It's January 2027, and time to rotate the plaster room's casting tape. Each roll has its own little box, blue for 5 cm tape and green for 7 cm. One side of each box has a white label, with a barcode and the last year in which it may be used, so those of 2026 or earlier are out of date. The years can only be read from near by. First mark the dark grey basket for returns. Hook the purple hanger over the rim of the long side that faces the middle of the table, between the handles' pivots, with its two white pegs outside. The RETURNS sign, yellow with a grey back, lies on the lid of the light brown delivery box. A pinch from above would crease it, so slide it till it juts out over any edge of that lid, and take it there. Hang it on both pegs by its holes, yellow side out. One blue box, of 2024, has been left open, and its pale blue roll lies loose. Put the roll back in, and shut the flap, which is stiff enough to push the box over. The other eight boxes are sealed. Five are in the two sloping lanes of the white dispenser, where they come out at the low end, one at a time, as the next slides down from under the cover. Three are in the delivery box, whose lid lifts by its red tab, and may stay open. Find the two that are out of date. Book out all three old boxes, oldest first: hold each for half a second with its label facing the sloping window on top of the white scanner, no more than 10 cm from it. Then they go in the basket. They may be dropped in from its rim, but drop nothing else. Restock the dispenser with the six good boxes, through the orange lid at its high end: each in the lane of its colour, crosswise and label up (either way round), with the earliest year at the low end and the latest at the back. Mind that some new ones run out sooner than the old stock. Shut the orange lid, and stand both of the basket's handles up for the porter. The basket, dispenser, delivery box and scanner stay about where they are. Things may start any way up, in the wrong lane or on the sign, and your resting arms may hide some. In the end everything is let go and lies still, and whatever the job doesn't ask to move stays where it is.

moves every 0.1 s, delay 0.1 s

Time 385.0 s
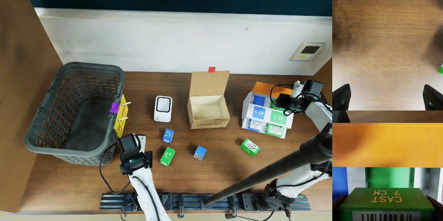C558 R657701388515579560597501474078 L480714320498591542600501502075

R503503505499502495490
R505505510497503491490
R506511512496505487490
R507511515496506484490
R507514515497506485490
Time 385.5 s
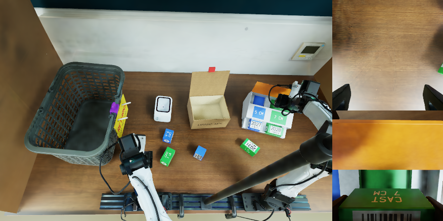C558 R658703389519579558596497473078 L480714320498591542600501502075

R507513510497506488490
R508505509500505491490
R505505508500504493490
R503503505500503495490
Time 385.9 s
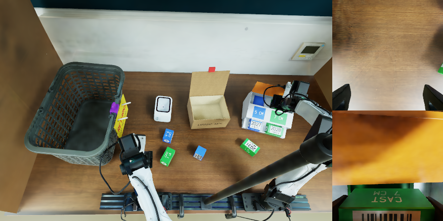C558 R660710393530578555594486470078 L480714320498591542600501502075

R500500504500502496490
R496497503500502497490
R493498503499502497490
R490498504
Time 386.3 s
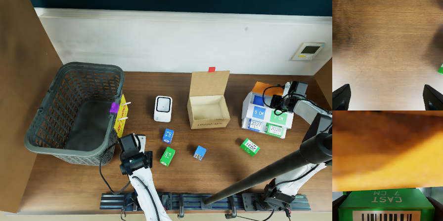C558 R661712394532577555593484468078 L480714320498591542600501502075

R490497504
R491496503
R490496504
R490496504
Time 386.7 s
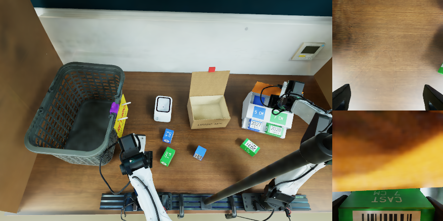C558 R659712395534577554593481469078 L480714320498591542600501502075

R491496504
R491497504
R491497504
R495499504502498507490
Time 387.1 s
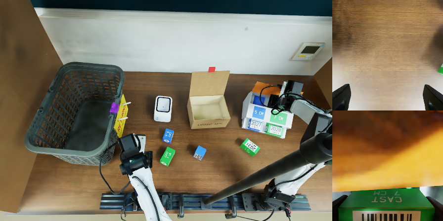C558 R659712395535577553593480468078 L480714320498591542600501502075

R499501504504495513490
R503502504505493516490
R503503504505491518490
R501500504504493512490
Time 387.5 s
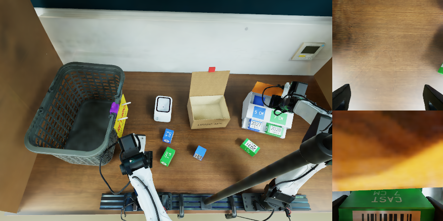C558 R659713395525579556595491470078 L480714320498591542600501502075

R500498505503495507490
R498496505502497503518
R500496505501498501518
R500496505501498501511
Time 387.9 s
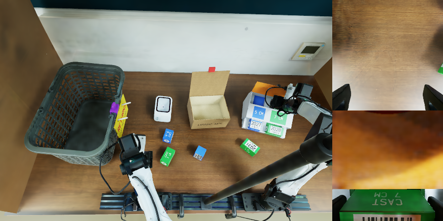C558 R659714395517579559596500473088 L480714320498591542600501502075

R502496504
R502498501
R502500499
R501495494
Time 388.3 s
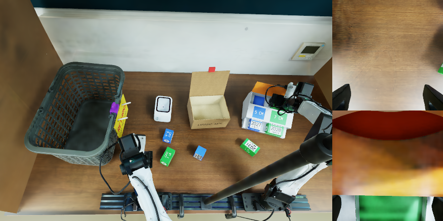C558 R659712396515578560597501474094 L480714320498591542600501502075

R499489490
R498480488
R498472487
R498459487504500498500
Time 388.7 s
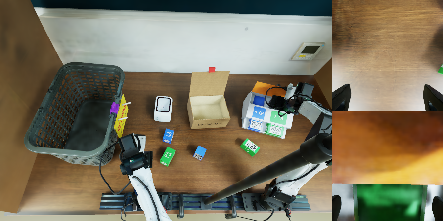C558 R658713393514581557597501474094 L480714320498591542600501502075

R498453487504500498500
R498452489504500498500
R499450493506500498500
R500460497506500498500
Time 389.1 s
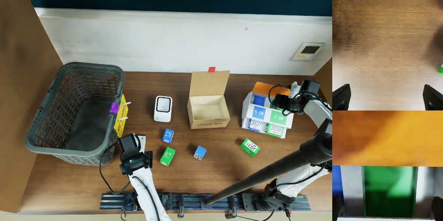C558 R657706389514582555597501475094 L480714320498591542600501502075

R501471499505500498500
R501481499504500498500
R500485498504501498500
R500485498504501499500
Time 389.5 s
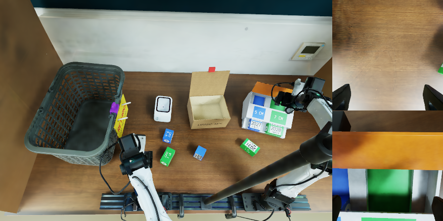C558 R657699389514581557597501475094 L480714320498591542600501502075

R500485498503501499500
R500487498503501499500
R500492498
R500497498
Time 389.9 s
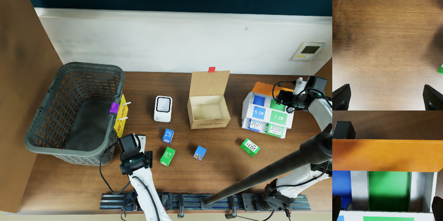C558 R657696389515579559597500475094 L480714320498591542600501502075

hold
R500503499
R501503499
R500503499
R500503499
R500503499
R500503499
R500503499
R500503499
R494506494498501501500
R488508489497502501500
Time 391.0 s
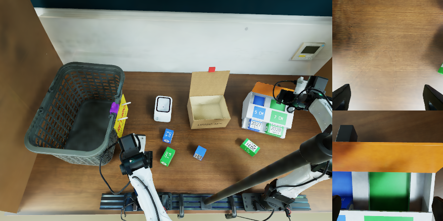C558 R657695389515578560597500475094 L480714320498591542600501502075

R480511480496505502500
R475510474495508502500
R480505481496507502500
R481507480496508502500
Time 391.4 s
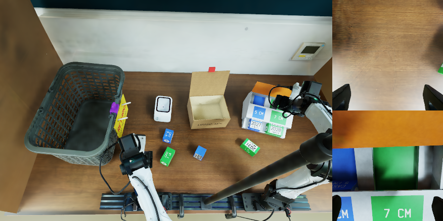C558 R652699382515582555596502471094 L480714320498591542600501502075

R480511476495509502500
R475514471493510503500
R475513471494511503505
R475513471494512502505
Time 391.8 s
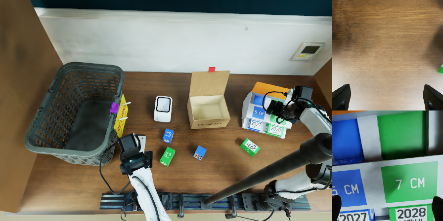C558 R644704373516586548593504462095 L480714320498591542600501502075

R476513470494512502500
R476513470493512502500
R477514469493512502500
R477514470494512502500
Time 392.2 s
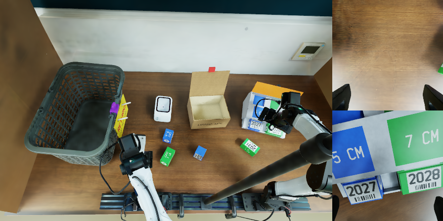C558 R635708363517591539588504453098 L480714320498591542600501502075

R477514470494513502500
R476514469494513502500
R477513471494513502500
R486508481497510501500
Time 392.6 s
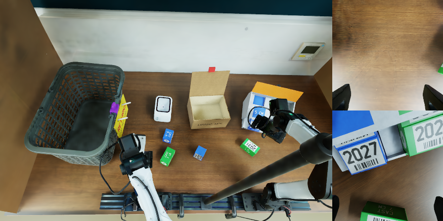C558 R626713352517594529583503444098 L480714320498591542600501502075

R489507484498509500500
R489507484497508500500
R488508482496507500500
R490507485497506500500
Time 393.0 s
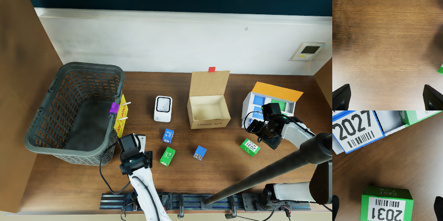C558 R621716347516596524577503437098 L480714320498591542600501502075

R492505488498505499500
R493504490498504499500
R495503491498503499500
R496503491498502498500
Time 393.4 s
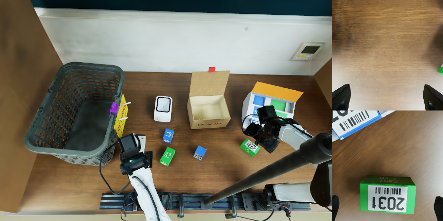C558 R618718343516597521574502433098 L480714320498591542600501502075

R495503492498502498500
R495504492
R496504492498502498500
R498502494
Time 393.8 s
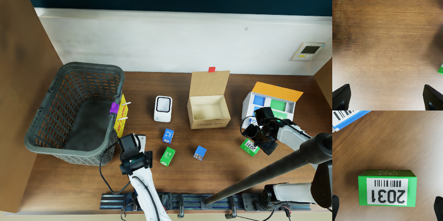C558 R616719341515597519572502431098 L480714320498591542600501502075

R500501497
R501500498
R501500498
R501500498
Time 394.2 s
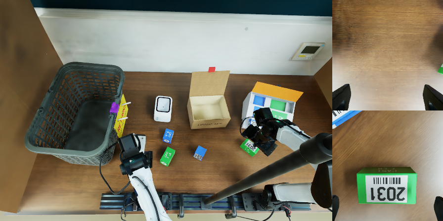C558 R615719340515597518571502430098 L480714320498591542600501502075

R501500498
hold
hold
hold
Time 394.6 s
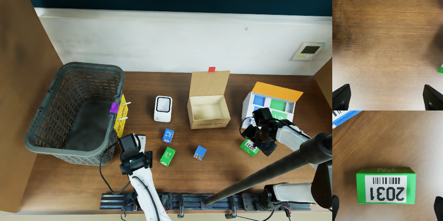C558 R615719340517597518572501430098 L480714320498591542600501502075

hold
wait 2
R501507502
R503513503
R504519504
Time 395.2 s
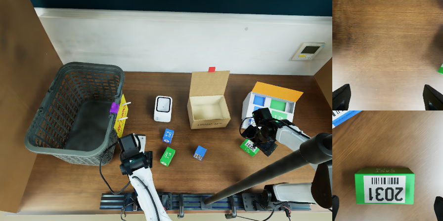C558 R616719340518597518572500430098 L480714320498591542600501502075

R504522504
R505523503
R507523503
R507523503
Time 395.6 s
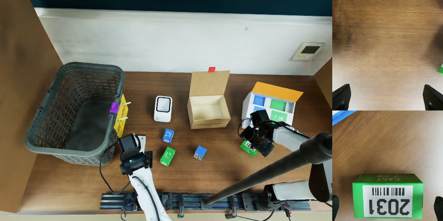C558 R616725342518597519571501430098 L480714320498591542600501502075

R507524503
R505517501
R504511499
R503505500499500501495
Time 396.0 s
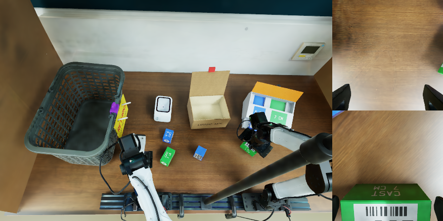C558 R617731343518597518571500430098 L480714320498591542600501502075

R503505501499500501495
R503505501499500501490
R502505501499499501490
R501504500499499501490
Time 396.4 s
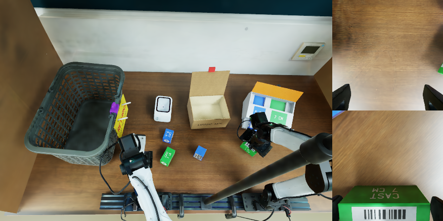C558 R618731343518597518571500429090 L480714320498591542600501502075

R499503500499499501490
R499502499499500501490
R499501499499500501490
R500501499499500501490
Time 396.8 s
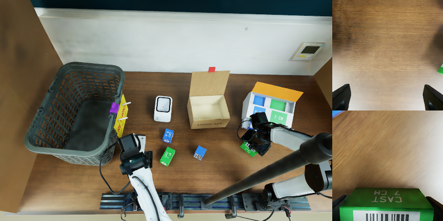C558 R618732343518597518571500430078 L480714320498591542600501502075

R499501499499500501495
R499501499499500501495
R499491499499500500495
R499481499499500500505
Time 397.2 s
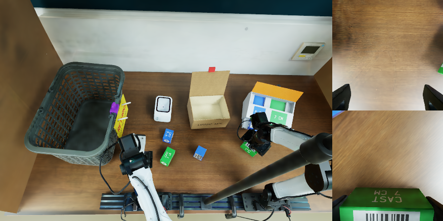C558 R618732343518597518571500430078 L480714320498591542600501502075

R499471501
R498462508504500501500
R498465517508500501500
R498473519510500501500
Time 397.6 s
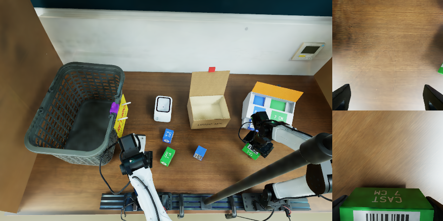C558 R618728339518598510572494430078 L480714320498591542600501502075

R498482514508500501500
R499484511506500501500
R499485511506500501500
R499485511506500500500
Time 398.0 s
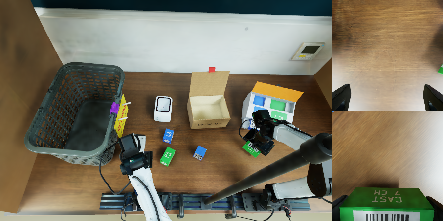C558 R618726340517598513572496430078 L480714320498591542600501502075

R499486510506500500500
R499491507504500500500
R500496503
hold
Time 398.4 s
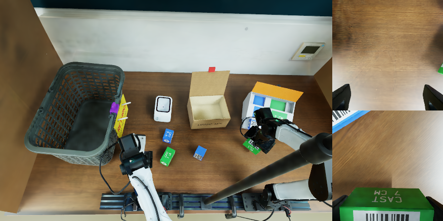C558 R618722342517597518572500430078 L480714320498591542600501502075

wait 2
R503494505500499499500
R506489510500497499500
R513482520501494499500
R519480526501491499500
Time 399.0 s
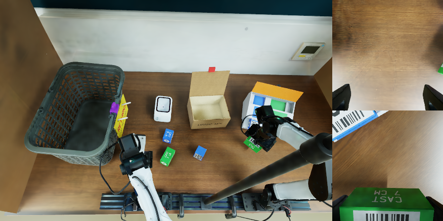C558 R619719345517597519572501431078 L480714320498591542600501502075

R524477533502487498500
R526477537502483497500
R526481535503482497500
R524486532503482497500
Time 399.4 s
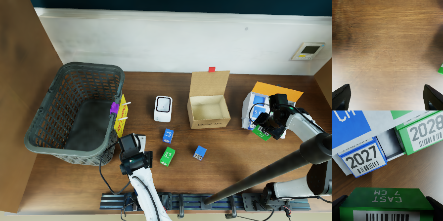C558 R628708356518595527578503438078 L480714320498591542600501502075

R521491528503483497500
R521492531505484497500
R523492533506484497500
R521495531506485497500
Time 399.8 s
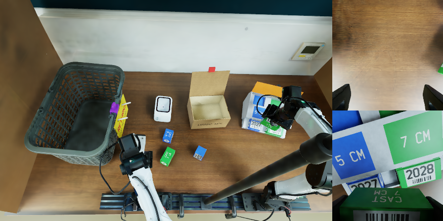C558 R637702366518592536586503449078 L480714320498591542600501502075

R522498531507485496500
R523500532507486496500
R521502530506487497500
R518505527506488497500
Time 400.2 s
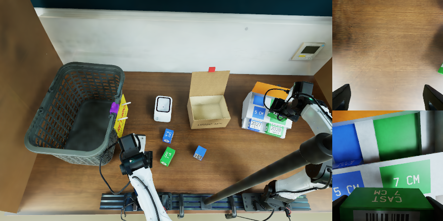C558 R645699374519587545591502458078 L480714320498591542600501502075

R514506523506489498500
R512507520505491499500
R510507517504492499500
R507507515503493500500
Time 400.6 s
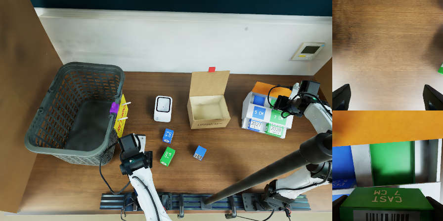C558 R653699381519582554594500466078 L480714320498591542600501502075

R505507513502494500500
R505507513503495501500
R505507513503496501500
R506507512503496501500
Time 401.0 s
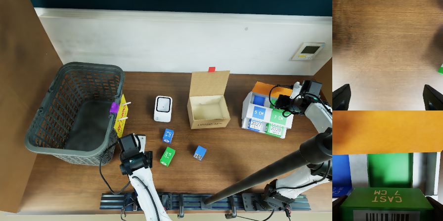C558 R655699384519580557595499470078 L480714320498591542600501502075

R505508512503496501500
R505507512503496501500
R503507509501497501500
R501507507501497502500
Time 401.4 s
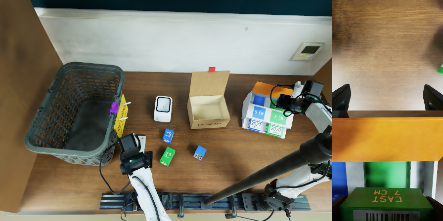C558 R657699386518579559596499472078 L480714320498591542600501502075

R500506507
R500506506
R500506506
R500506506
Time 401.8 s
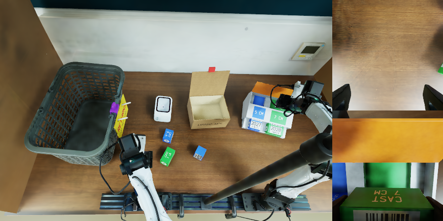C558 R657700386518578559596499473078 L480714320498591542600501502075

R500506504
R499503503
hold
hold
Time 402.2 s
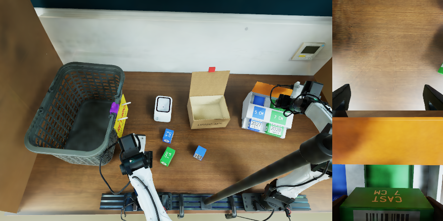C558 R657701387516579560597501474078 L480714320498591542600501502075

hold
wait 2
R502501505499502496490
R503501510498503493490
R506505512497505489490
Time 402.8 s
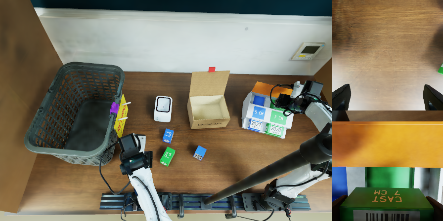C558 R657701388515578560597501474078 L480714320498591542600501502075

R505509511496506487490
R505514508496507488490
R506517505496507488490
R506515503497506490490
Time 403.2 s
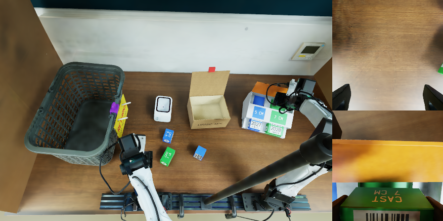C558 R659704393526577558595490471077 L480714320498591542600501502075

R504515501497505492490
R502516499496504495490
R501518498496503497490
R500514497497503498490
